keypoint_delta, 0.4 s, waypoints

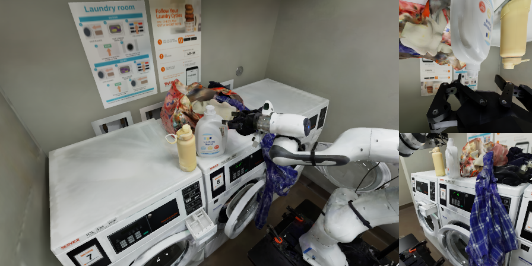R 132 472 761, -79 23 57, -59 0 -81, 88. Camera 752, 0 60 80, 100 0 0

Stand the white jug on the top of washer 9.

R416526564501498502500498503
